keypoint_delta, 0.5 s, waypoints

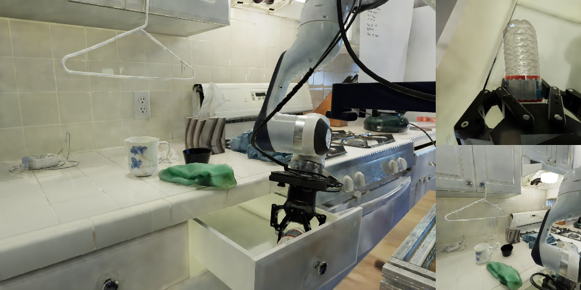R 185 400 665, -23 89 -38, -85 1 53, 63. Camera 249, 0 20 98, 100 0 0

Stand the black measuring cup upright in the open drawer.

R497496500510503500494502510
